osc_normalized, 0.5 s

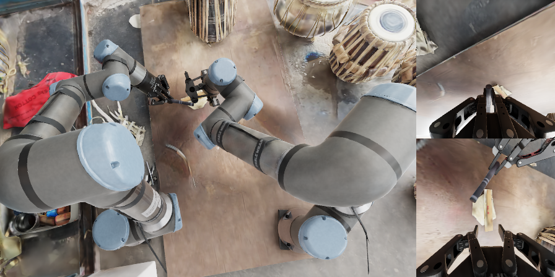R 516 41 57, 24 18 -95, 90 33 29, 54. L 483 191 57, -13 -50 -85, 97 -25 0, 15. Camera 82 -3 968, 26 4 -97, 3 -100 -3

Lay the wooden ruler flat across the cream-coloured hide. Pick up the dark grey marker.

[-0.006, -0.067, 0.027, 0.044, -0.134, -0.002, -0.24, 0.061, -0.161, 0.002, -0.023, 0.001, 0.061, 0.99]
